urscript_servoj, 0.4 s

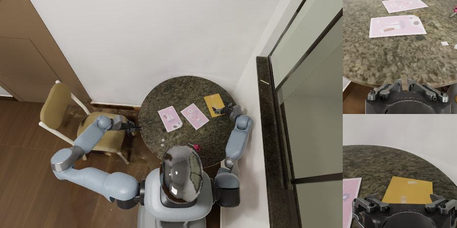R joints -39 76 52 76 -22 -27 -60, 658 -339 54, 76 38 -53, 45 -90 0, 103. L joints -2 -25 59 -81 -45 1 49, 483 229 13, 18 -68 -71, -97 -25 0, 13. Camera -109 46 1370, 46 -3 -89, -2 -100 2
servoj([-0.6802, 1.3210, 0.9129, 1.3249, -0.3914, -0.4744, -1.0477]) # right
rq_move(0) # right
servoj([-0.0313, -0.4279, 1.0351, -1.4137, -0.7829, 0.0174, 0.8471]) # left
rq_move(223) # left

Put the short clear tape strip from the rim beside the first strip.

servoj([-0.0266, -0.4332, 1.0371, -1.4048, -0.7822, 0.0095, 0.8452]) # left
rq_move(194) # left
